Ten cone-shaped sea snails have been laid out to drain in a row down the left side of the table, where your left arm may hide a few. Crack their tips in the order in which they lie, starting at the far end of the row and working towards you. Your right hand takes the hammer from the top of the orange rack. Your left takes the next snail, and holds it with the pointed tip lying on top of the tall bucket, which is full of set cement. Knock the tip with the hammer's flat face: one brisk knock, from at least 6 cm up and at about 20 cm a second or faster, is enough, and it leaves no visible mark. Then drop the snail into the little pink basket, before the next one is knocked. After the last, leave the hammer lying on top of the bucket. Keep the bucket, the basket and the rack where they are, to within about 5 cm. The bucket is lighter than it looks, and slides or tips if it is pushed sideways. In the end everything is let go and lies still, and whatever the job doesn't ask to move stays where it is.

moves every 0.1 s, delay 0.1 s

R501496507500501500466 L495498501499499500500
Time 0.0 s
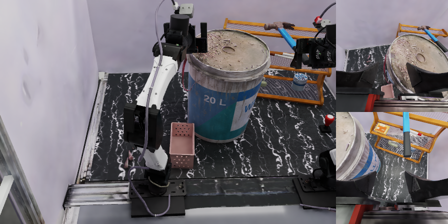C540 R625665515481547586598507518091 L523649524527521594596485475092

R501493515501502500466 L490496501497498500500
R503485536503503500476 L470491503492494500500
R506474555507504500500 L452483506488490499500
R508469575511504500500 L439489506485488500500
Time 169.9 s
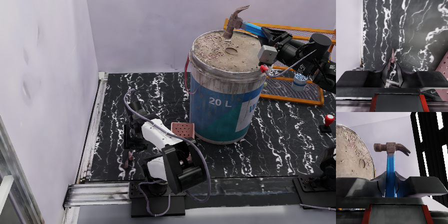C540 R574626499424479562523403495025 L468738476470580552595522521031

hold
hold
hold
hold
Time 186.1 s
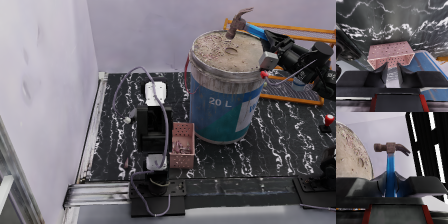C540 R576627497427472562526404487025 L502723483505599515500485599031

L463500478492456492500
L465507476491456492500
L467513474491457491500
L468516473492457491500
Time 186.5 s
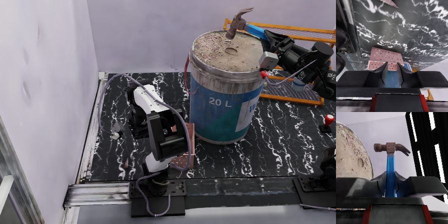C540 R576627497427472562526404487025 L488723479504599513454490588031

L468517474493456491500
L468519475494456491500
L467520476496457491500
L466524477497458491500
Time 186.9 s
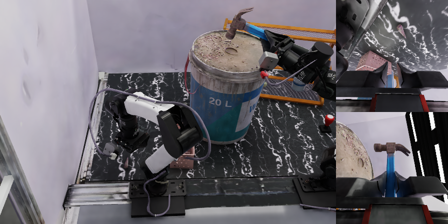C540 R576627497427472562526404487025 L476728471505600508418499558031

L465526478498459492500
L470525482499466493500
L475523486500472495500
L484515493501482497500
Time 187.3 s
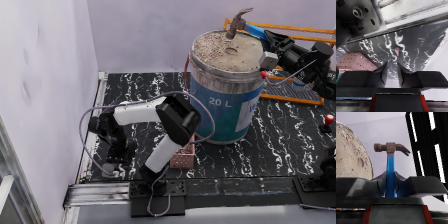C540 R576627497427472562526404487025 L465736463509599507402508520031

L492509497502490498500
L498504500502495498500
L501502500501497498500
L504502499501497497500
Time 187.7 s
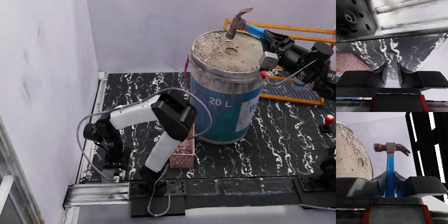C540 R576627497427472562526404487025 L461739462508599509401507510031

L505502499501498496500
L506502498500498496500
L505501499500498497500
L505500499
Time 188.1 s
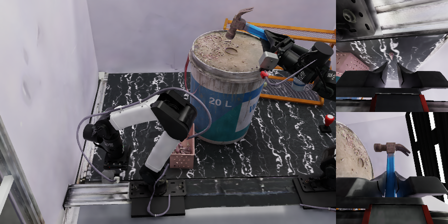C540 R576627497427472562526404487025 L461740462508599510401508508031

L504500499
L503500499
L503500498
L502500498
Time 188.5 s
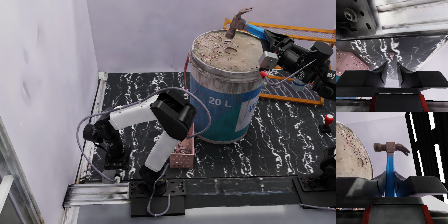C540 R576627497427472562526404487025 L462740462509599510401509507031

L502500499
hold
hold
hold
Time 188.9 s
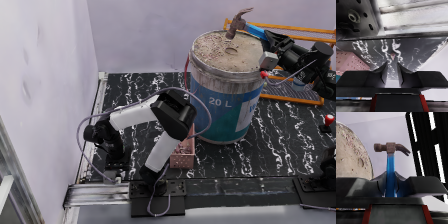C540 R576627497427472562526404487025 L462740462510599510401510507031

hold
L500506502500500499500
L500512503501500498500
L501519504
L498523505501500499500
L495521505
L492517505
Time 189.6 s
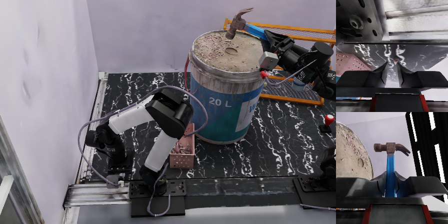C540 R576627497427472562526404487025 L465745461516598509401515506031

L491511505502500503495
L491506505502500503495
L492503505501500503500
L494502504
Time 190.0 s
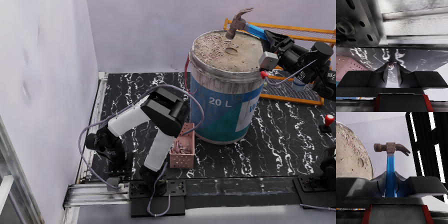C540 R576627497427472562526404487025 L465748462515598509401515506027

L494502503
L494502503
L495502503500501502494
L495502502500501502494
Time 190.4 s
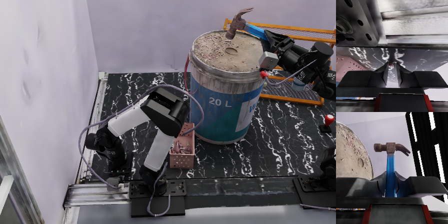C540 R576627497427472562526404487025 L464748462515598510401514505026

L496502502
L498502501
L498501500
L498501500
L498502500500501500479
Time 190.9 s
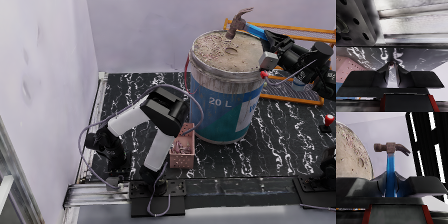C540 R576627497427472562526404487025 L464748463514598510401513505021

L498502500500501500479
L499501500500501500486
L499501500499501500486
L499501500499501500486
L498488500500501502490
L497475501500502503490
L497447505502506508490
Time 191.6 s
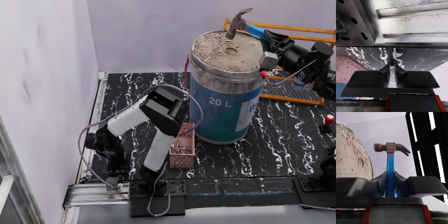C540 R576627497427472562526404487025 L463748463514598511401513506014

L497422510504509512490
L504405514506515516490
L516403514505519515490
L527408514505523514490
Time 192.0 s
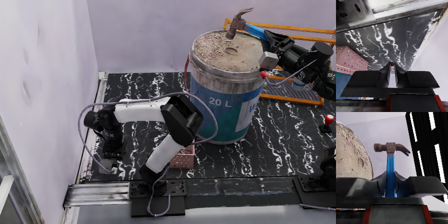C540 R576627497427472562526404487025 L459726468497598518401495515014

L531413514505525514490
L533417514507527515490
L534419515508529517490
L535422517510531518490
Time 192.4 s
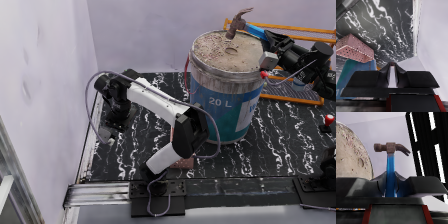C540 R576627497427472562526404487025 L467698477487595530411476538014

L535424519512532520490
L535427520514533520490
L534429520516533520490
L535433523517534520490
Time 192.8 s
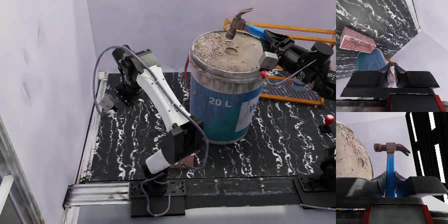C540 R576627497427472562526404487025 L479674484484586549435453560014

L536435525518534520490
L541438527520536520490
L542437529523535520490
L545439531526535520490
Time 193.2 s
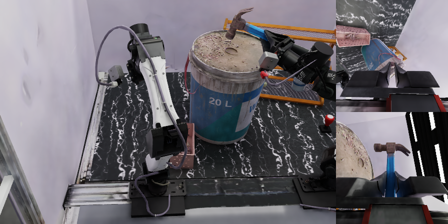C540 R576627497427472562526404487025 L493657491494575566468436570014

L548440532528535519490
L552445533529535519490
L556449534530534519490
L560459533529533519490
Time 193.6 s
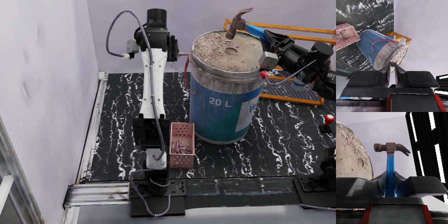C540 R576627497427472562526404487025 L511646500513564576505423564014

L563466533528531518490
L557478529524527518490
L551487526521523517490
L537496521516517515490
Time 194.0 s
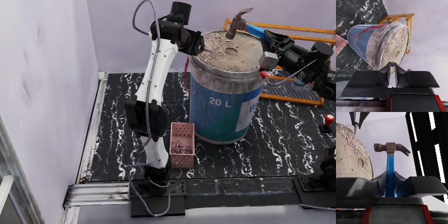C540 R576627497427472562526404487025 L532646509532558575537420546014

L527502517512513513490
L515504513508508511490
L508506510505505509490
L503503508504503506490
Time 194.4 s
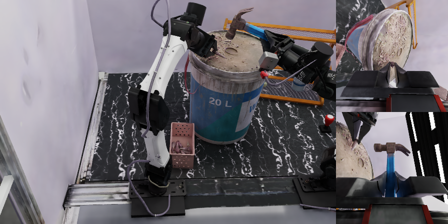C540 R576627497427472562526404487025 L542652512535560572553424537014

L500500506504502505490
L498499503504501504490
L498501503503501504490
L498501503503501504490
L498501503503501504490
L498501503503501504490
L498501503503501504490
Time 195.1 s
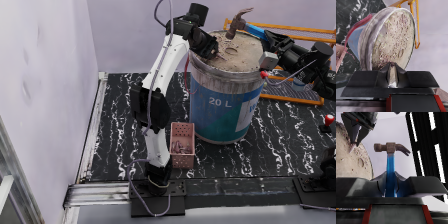C540 R576627497427472562526404487025 L543653513535561571555425537014

L498501503502501504490
L497502502502500503490
L497502502
L497502502
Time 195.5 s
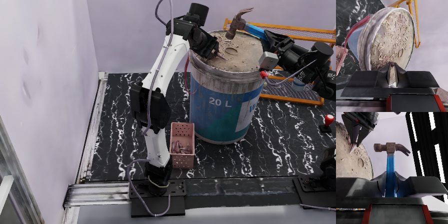C540 R576627497427472562526404487025 L543653513535560572557426534014

L497502501
L496502500
L496502500
L497501500
L497501500
L497501500
L497501500
L498501499
L498501499
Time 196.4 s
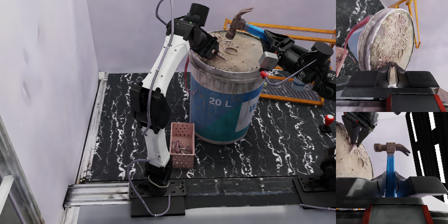C540 R576627497427472562526404487025 L543653514535560572558426534014

L498501499
L498501499
L499501499
L499501499
L499501499
L499501499
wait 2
R504500497
R509501494
R503546497491499481490
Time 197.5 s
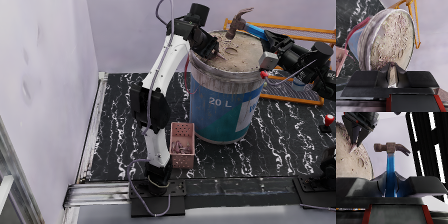C540 R576628497427472562526404488025 L543653514534560572558426534014

R497591499482499461490
R494580500484499466490
R492557502489499477490
R498490500503499505490
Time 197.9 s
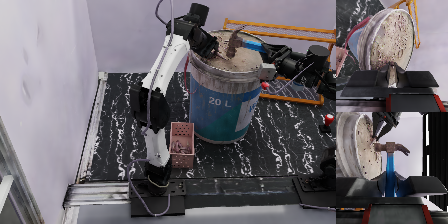C540 R577641497423494564506400497025 L543653514534560572558426534014

R502439499513499527490
R502440499512499526490 L494491496502499500490
R503446497511499524490 L487482492504499499490
R507461496508499516490 L472467480507497499490
